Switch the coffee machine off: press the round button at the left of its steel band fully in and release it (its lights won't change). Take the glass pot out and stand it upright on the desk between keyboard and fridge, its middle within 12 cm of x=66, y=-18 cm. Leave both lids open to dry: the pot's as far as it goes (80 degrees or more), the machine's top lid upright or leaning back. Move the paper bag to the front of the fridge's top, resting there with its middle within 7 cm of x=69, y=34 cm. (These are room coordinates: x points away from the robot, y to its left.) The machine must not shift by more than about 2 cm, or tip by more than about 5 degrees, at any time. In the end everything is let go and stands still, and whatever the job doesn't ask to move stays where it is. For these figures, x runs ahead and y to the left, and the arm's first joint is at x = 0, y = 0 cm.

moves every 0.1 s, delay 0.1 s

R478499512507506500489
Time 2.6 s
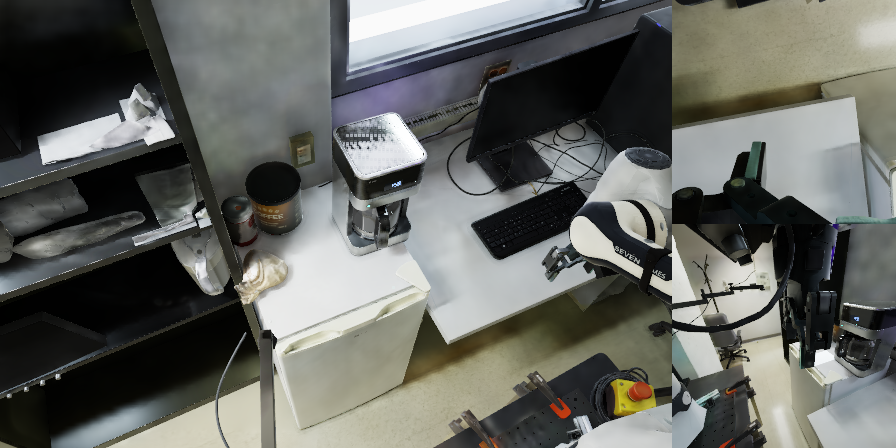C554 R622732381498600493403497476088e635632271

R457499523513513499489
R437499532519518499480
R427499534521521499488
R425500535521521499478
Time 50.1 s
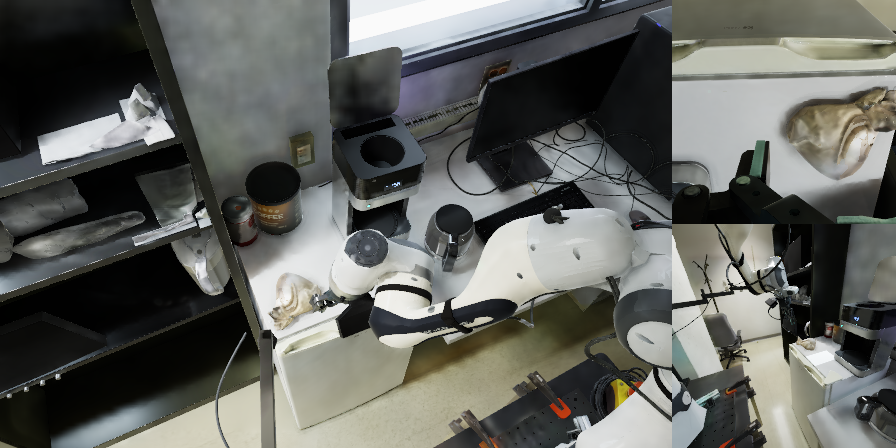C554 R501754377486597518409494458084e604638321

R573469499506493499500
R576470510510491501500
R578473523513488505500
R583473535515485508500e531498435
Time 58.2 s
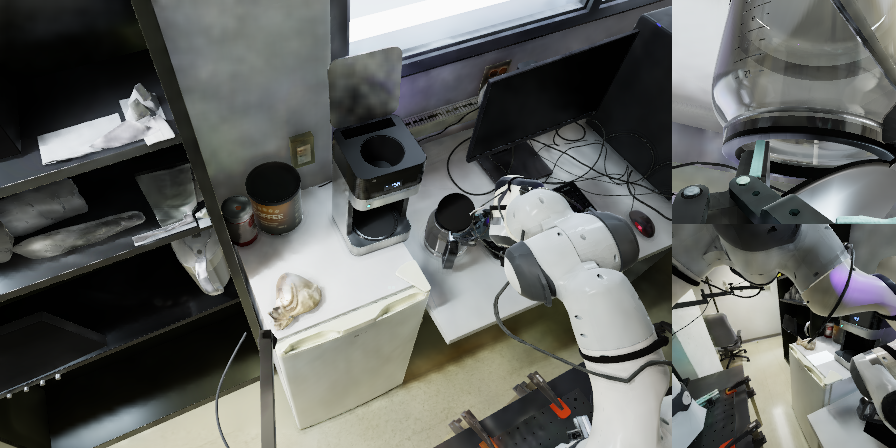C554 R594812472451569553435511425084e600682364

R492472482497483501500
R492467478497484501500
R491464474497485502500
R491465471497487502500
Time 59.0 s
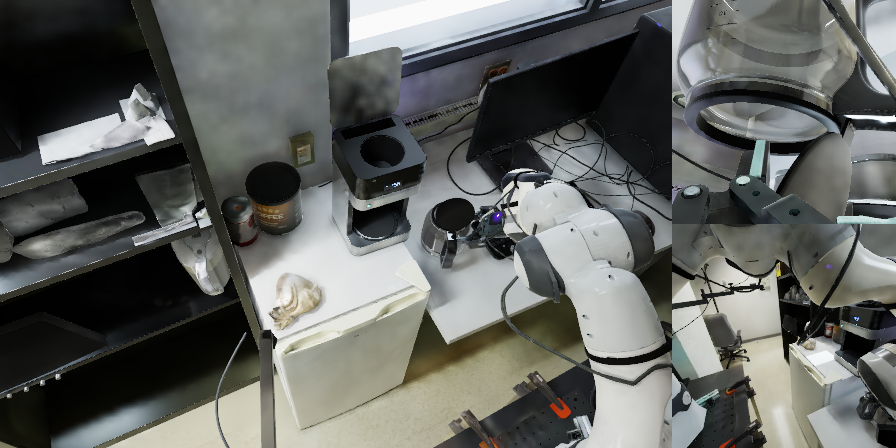C554 R592806465440570538456511411084e602677363

R495478478498494501500
R495479477498494501500
R495479477498494501500
R496479477498494501500
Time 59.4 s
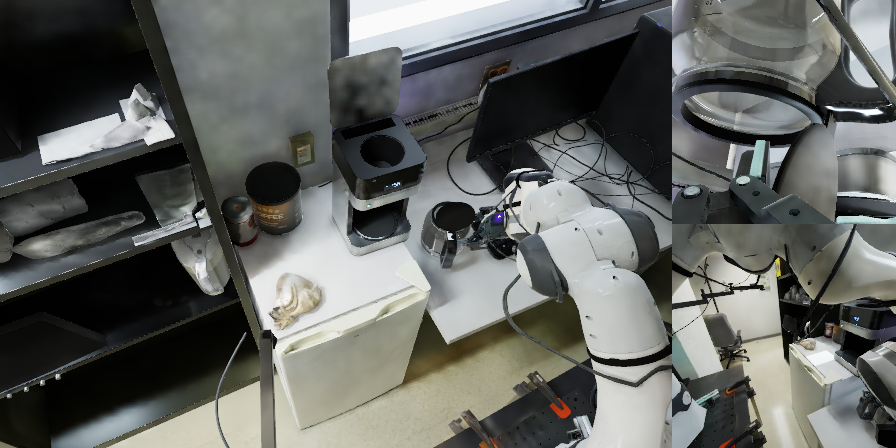C554 R592804463438570535460511409084e603675362

R496480480498495501500
R496480483498497501500
R496481484498498501500
R496482485497498501500
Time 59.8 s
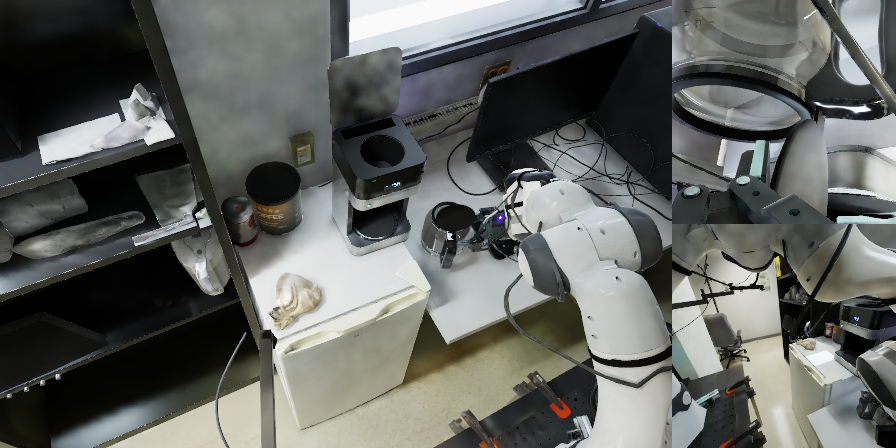C554 R592804461437570534462511408084e603674361

R496483485497498501500
R496483486497498501500
R496484488
R497486492
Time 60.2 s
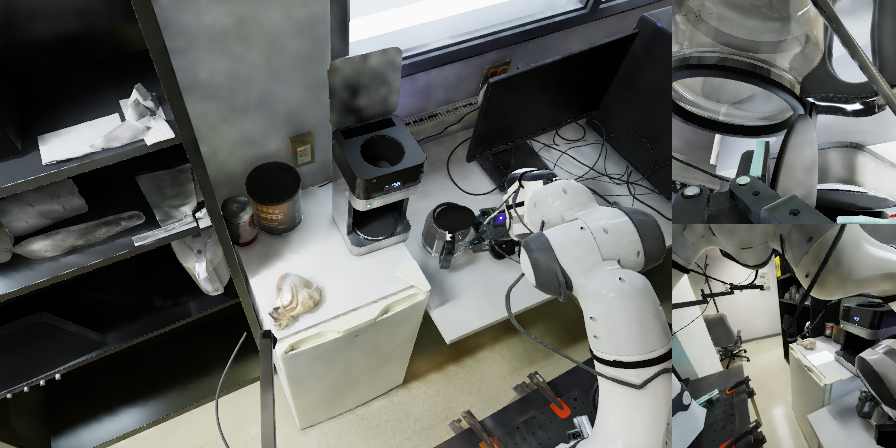C554 R591802459437570532464510407084e603672360

R498491495
R499496498
hold
R500503501
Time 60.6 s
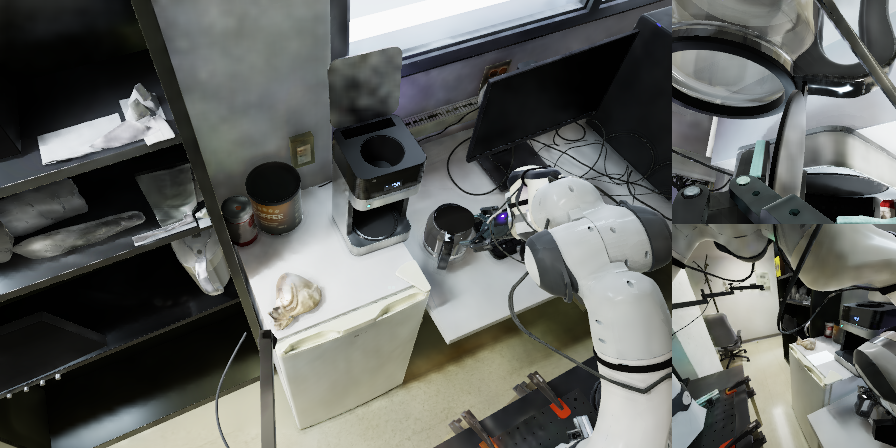C554 R591798457436570531464508407084e604669358

R501504502
R501504502
R501504502
R501504502
R501504502
R501504502
R500503503
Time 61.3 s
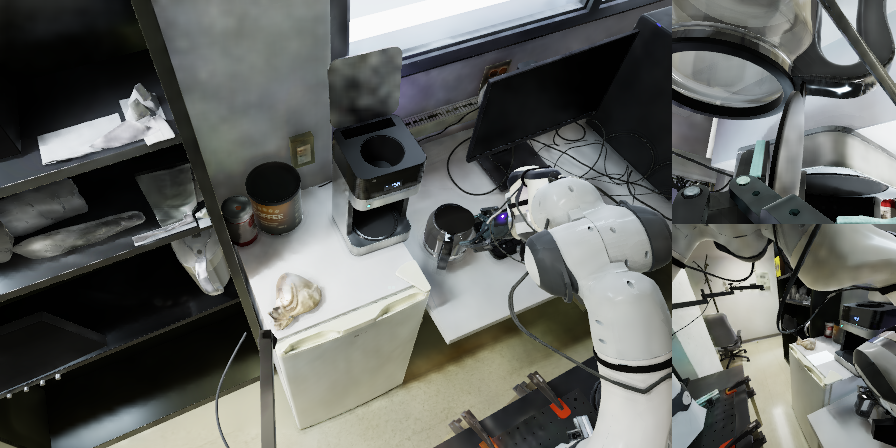C554 R591798457436570531464508407084e604669358

R500502503
R500501504
R500500504
R500499504
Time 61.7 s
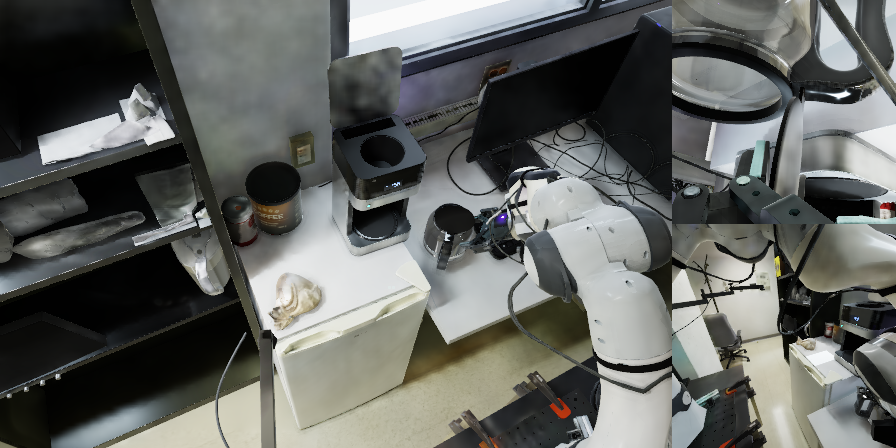C554 R591799457436571531464508407084e603669359

R500499503
hold
hold
hold
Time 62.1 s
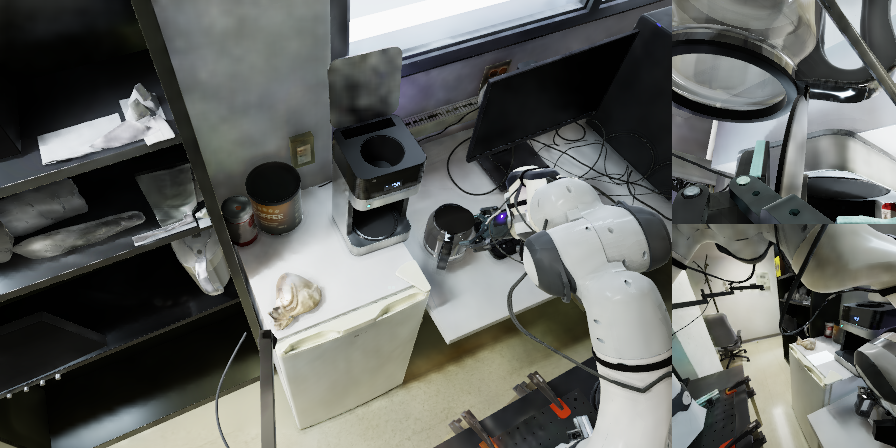C554 R591799458436571531464508407084e603670359

hold
R506494503
R511489507
R518475504
R522464500
R524453494
